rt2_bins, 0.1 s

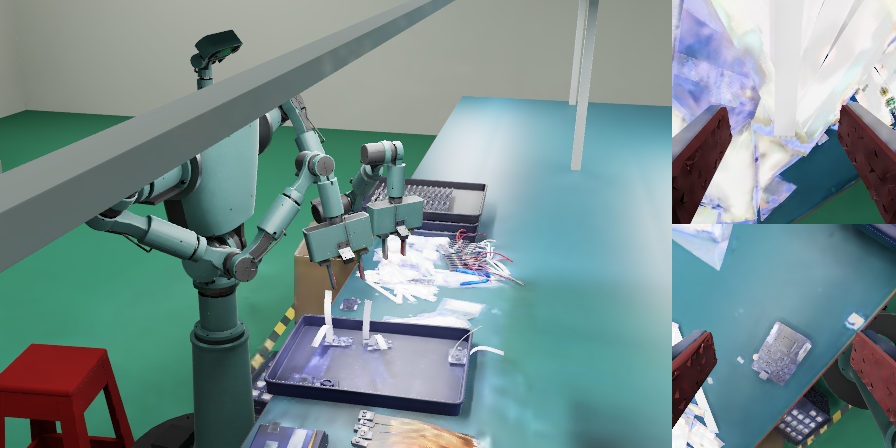R 386 -62 91, 21 2 -98, -77 -61 -18, 63. L 421 216 56, 0 1 -100, -67 -75 -1, 47. Camera 942 -1678 852, -32 88 -34, 94 34 0

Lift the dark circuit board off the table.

0 129 130 128 131 129 113 70 128 128 128 128 128 128 115
